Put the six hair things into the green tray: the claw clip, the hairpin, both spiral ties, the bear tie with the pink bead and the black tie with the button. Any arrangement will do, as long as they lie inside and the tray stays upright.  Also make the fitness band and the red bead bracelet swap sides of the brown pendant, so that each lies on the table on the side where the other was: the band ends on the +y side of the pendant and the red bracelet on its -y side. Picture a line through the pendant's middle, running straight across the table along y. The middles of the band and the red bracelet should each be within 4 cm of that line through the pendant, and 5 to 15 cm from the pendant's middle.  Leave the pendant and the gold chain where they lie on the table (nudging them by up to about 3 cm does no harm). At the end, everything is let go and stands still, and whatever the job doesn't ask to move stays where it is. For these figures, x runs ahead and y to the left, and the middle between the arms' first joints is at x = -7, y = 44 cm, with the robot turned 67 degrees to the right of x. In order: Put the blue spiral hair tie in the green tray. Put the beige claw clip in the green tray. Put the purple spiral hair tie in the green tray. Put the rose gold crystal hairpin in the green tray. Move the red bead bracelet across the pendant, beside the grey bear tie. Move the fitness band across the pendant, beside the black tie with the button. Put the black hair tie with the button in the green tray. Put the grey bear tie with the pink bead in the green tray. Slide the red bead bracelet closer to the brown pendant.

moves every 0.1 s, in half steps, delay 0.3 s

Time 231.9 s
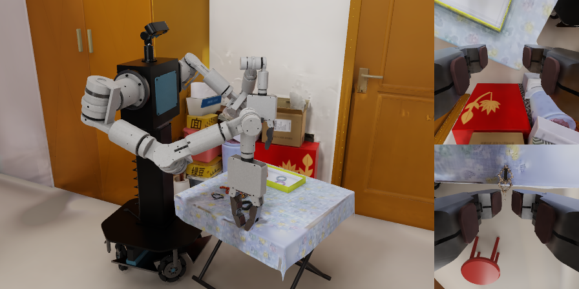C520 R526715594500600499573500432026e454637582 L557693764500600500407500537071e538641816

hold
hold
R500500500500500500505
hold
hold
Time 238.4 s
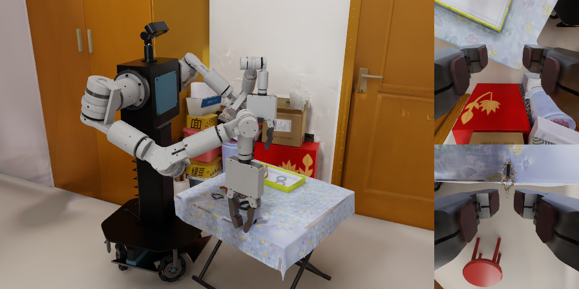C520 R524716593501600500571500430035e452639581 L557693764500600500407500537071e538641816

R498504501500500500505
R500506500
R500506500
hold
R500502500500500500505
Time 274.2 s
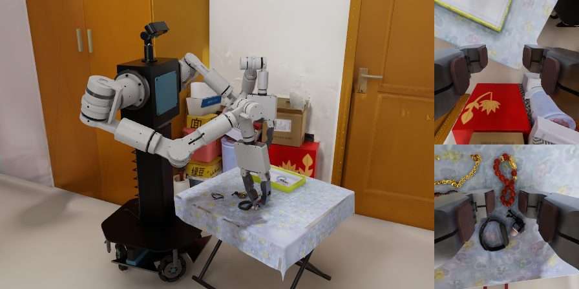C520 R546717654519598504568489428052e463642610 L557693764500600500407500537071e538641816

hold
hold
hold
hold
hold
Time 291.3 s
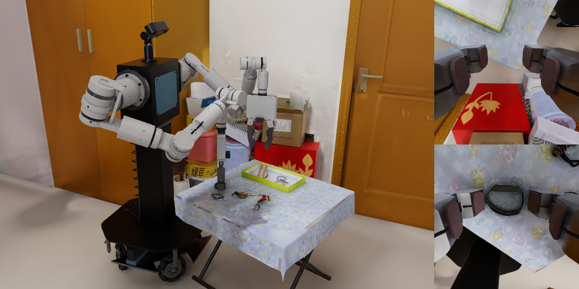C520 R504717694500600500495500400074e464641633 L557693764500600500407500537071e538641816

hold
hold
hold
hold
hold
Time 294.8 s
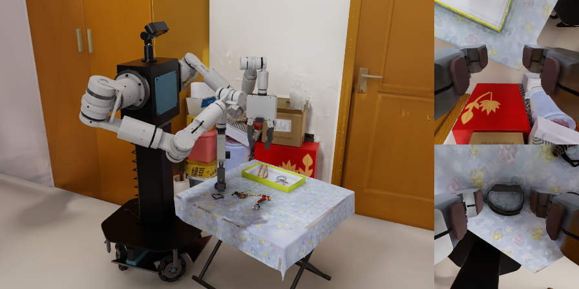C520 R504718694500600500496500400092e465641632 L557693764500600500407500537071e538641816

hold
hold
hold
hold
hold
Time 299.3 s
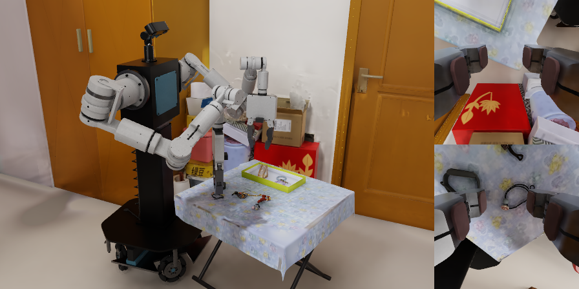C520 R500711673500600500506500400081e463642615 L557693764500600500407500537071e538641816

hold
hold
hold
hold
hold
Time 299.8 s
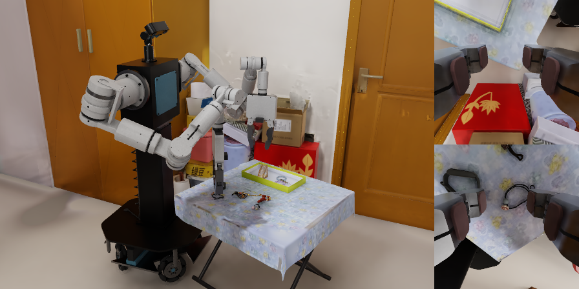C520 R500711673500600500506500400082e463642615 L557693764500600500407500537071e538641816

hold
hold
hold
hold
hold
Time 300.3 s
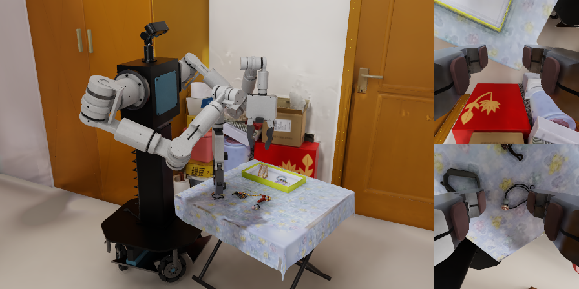C520 R500711673500600500506500400082e463642615 L557693764500600500407500537071e538641816

hold
hold
hold
hold
hold
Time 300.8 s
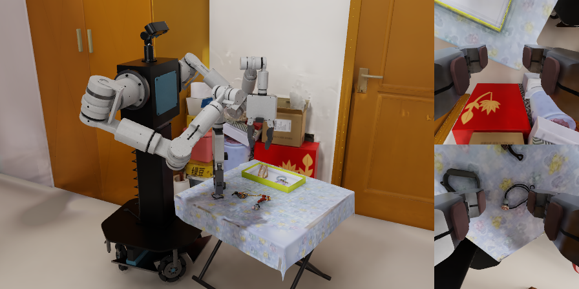C520 R500711673500600500506500400082e463642615 L557693764500600500407500537071e538641816

hold
hold
hold
hold
hold
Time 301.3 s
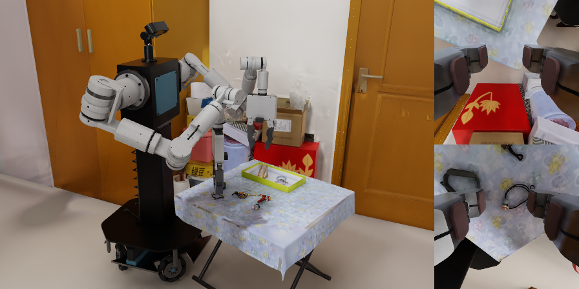C520 R500711673500600500506500400082e463642615 L557693764500600500407500537071e538641816

hold
hold
hold
hold
hold
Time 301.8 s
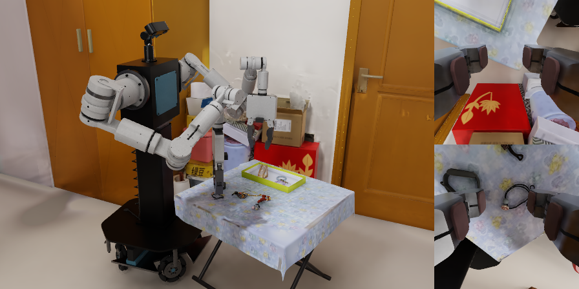C520 R500711673500600500506500400081e463642615 L557693764500600500407500537071e538641816

hold
hold
hold
hold
hold
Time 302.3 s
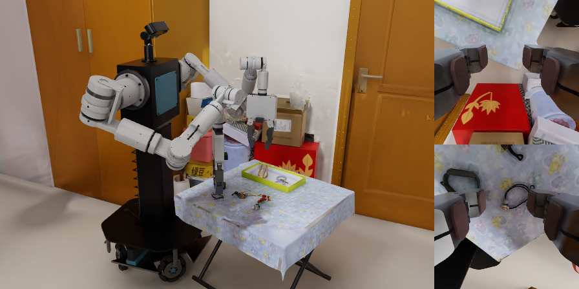C520 R500711673500600500506500400081e463642615 L557693764500600500407500537071e538641816

hold
hold
hold
hold
hold
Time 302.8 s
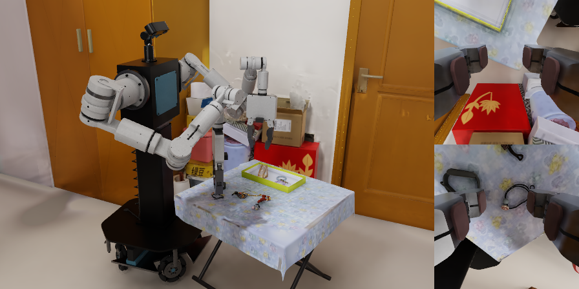C520 R500711673500600500506500400080e463642615 L557693764500600500407500537071e538641816

hold
hold
hold
hold
hold
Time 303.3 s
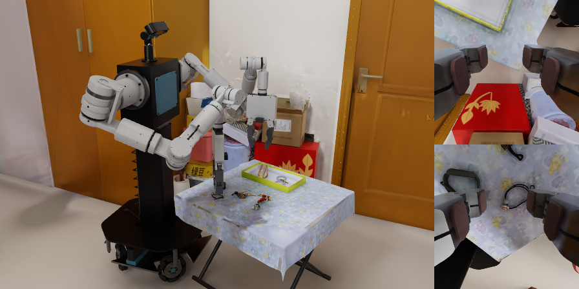C520 R500711673500600500506500400079e463642615 L557693764500600500407500537071e538641816

hold
hold
hold
hold
hold
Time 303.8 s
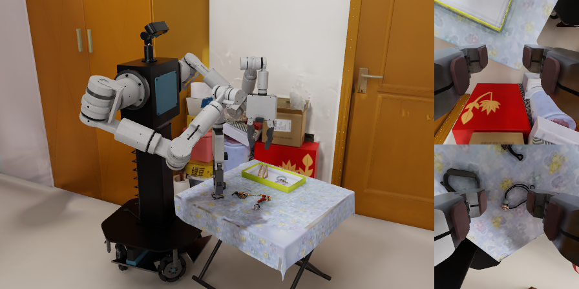C520 R500711673500600500506500400079e463642615 L557693764500600500407500537071e538641816

hold
hold
R500502500500498500460
R501504502500496500460
R501504504500494500494
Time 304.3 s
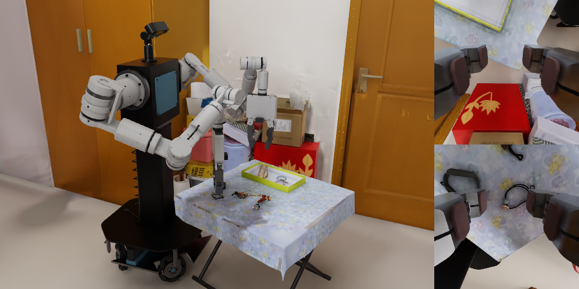C520 R500711673500600500506500400080e463642615 L557693764500600500407500537071e538641816

R501504504
R500508500500498500510
R500512500
R500510500
R500508500500498500506
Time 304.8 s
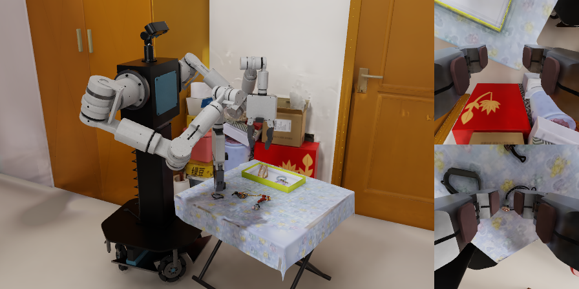C520 R500712674500600500509500400032e463642615 L557693764500600500407500537071e538641816

R500510500e495514508
R500510500e493514509
R499508503
R498508501500500500505
R500508500
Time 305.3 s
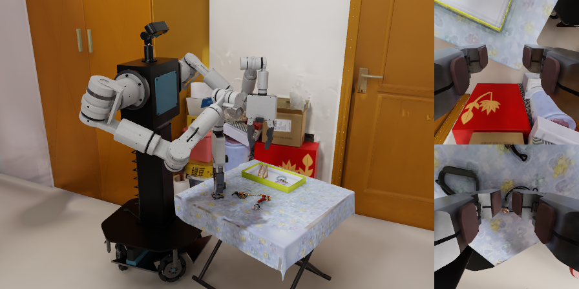C520 R500715674500600499510499401028e462644615 L557693764500600500407500537071e538641816

R500506500
R500504500
R500504500500500500505
R500506500
R500506500
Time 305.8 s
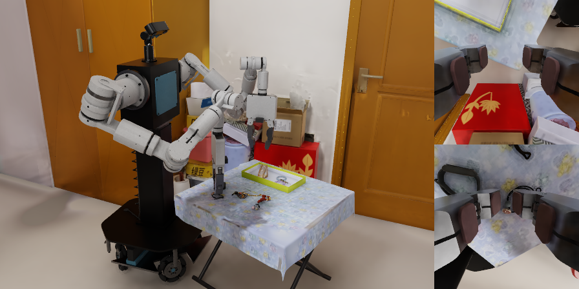C520 R500716674500600500510500401033e461646616 L557693764500600500407500537071e538641816

R499506498
hold
R500504500
R501504502
R500504500500500500505
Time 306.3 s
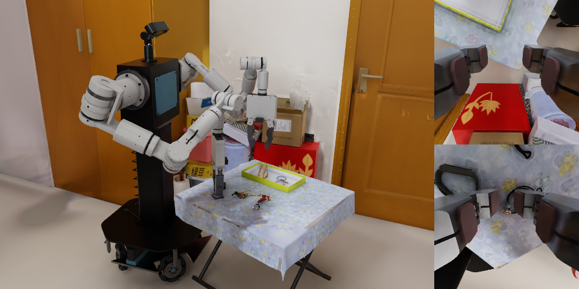C520 R500717674500600500510500400034e461646616 L557693764500600500407500537071e538641816

R500504500
R500504500
R500506500
R498506501500498500505
R500502500
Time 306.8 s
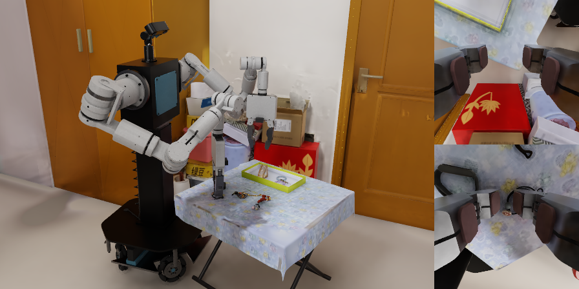C520 R500718674500600500510500400030e461647615 L557693764500600500407500537071e538641816

hold
hold
hold
hold
hold
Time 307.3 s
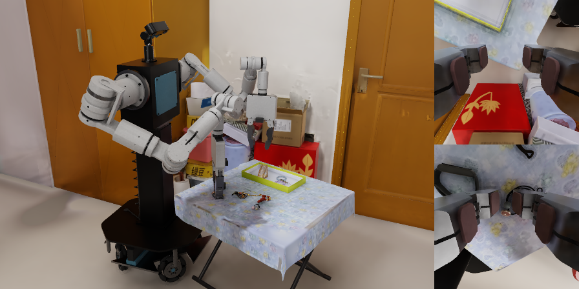C520 R500719674500600500511500401032e460647615 L557693764500600500407500537071e538641816

R500502500500500500496
hold
R499504498500500500496
R499504498500500500495
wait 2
R500502500500500500495
R500504500500500500495
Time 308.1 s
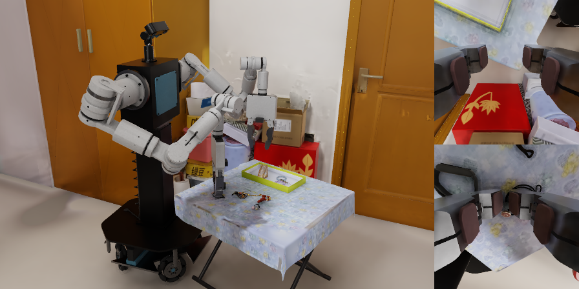C520 R500719674500600500510500401022e460647615 L557693764500600500407500537071e538641816

R498504501
hold
R500504500500500500496
R500504500
R500504500500500500505
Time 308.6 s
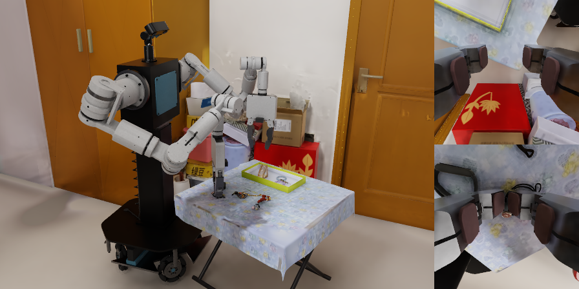C520 R500720674500600500510500401018e460648615 L557693764500600500407500537071e538641816

hold
hold
R501506497
R501506497
hold
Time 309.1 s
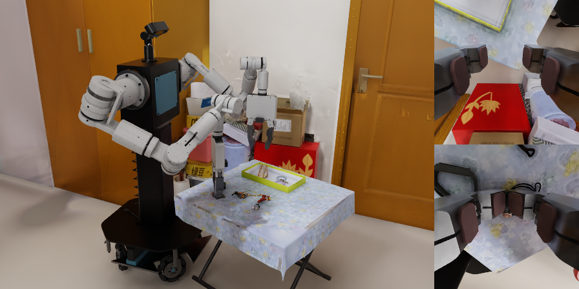C520 R500720675500600500510500401014e460648615 L557693764500600500407500537071e538641816

hold
hold
R500498500
R500496500
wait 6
R500498500
R500494500
R500490500
R500482500
R500474500
R503460501502500493500
R503448501506500487500
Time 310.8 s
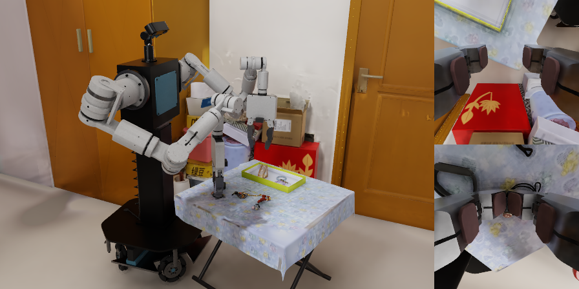C520 R500719674500600500510500400014e460647615 L557693764500600500407500537071e538641816

R501468502504498492500
R502492499
hold
hold
hold
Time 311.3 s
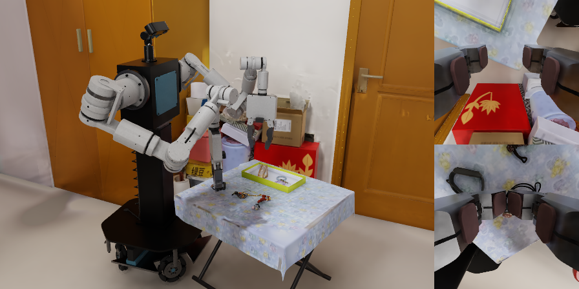C520 R500710674505600502510502401014e461645614 L557693764500600500407500537071e538641816

R503486503501502497500
R506472504
R533464520502502495500
R557460534505506490500
R573472544506508487500
R584488548508508486500
R584496550510508486500
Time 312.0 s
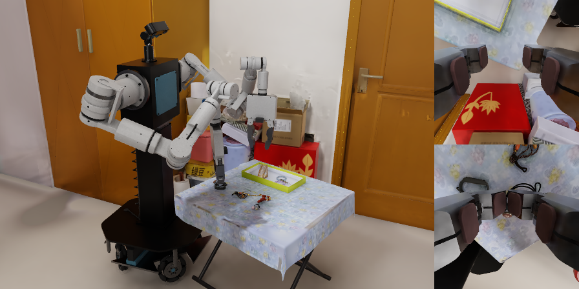C520 R504704677509600503508503400014e464642616 L557693764500600500407500537071e538641816

R585498552508508486500
R585498552508508486500e504498535
R587498551510508486500e501502532
R588498553510508486500
R582500551508508486500
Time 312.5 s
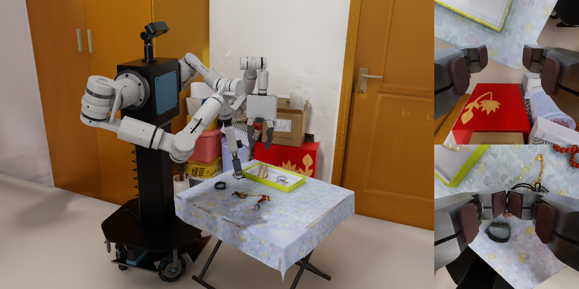C520 R528701690523597510501510400014e466638622 L557693764500600500407500537071e538641816

R583500553510508486500
R583500553510508486500
R582504549510508488500
R582510551510508488500e512470509
R572522540509506488500
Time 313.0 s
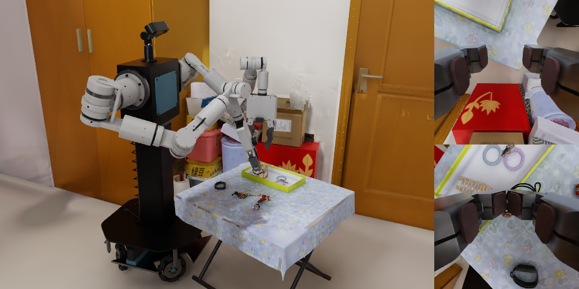C520 R552701704537592516495519402014e467637629 L557693764500600500407500537071e538641816

R558534530505504492500
R534540517503504497500
R516544503
R506530504501500497500
R503518501e492520503
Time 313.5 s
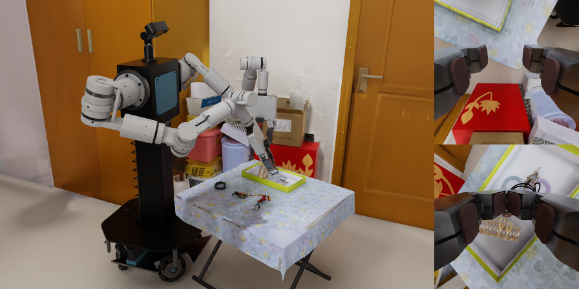C520 R570707716546586521491528404014e468633632 L557693764500600500407500537071e538641816

R500510500500500500511e495512508
R500504500501500502511
R499500503500500500513
R500498500500500500512
hold
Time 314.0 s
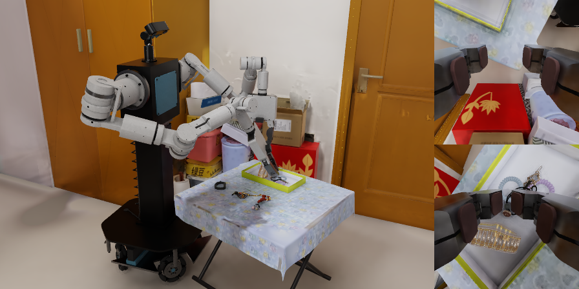C520 R573712716548585520491528404023e468634633 L557693764500600500407500537071e538641816

hold
hold
hold
hold
hold
